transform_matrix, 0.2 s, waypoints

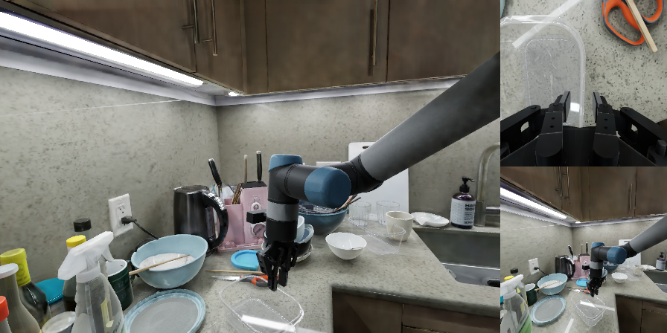R 586 109 80, -1 13 -99, 7 -99 -13, 28. Camera 181 471 441, 80 -58 -15, -59 -81 -4
matrix: 0.998 0.065 -0.009 0.586 0.066 -0.990 0.126 0.109 -0.001 -0.126 -0.992 0.080; gripper: 0.028

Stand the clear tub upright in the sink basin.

matrix: 0.998 0.057 -0.013 0.584 0.058 -0.991 0.119 0.111 -0.006 -0.120 -0.993 0.061
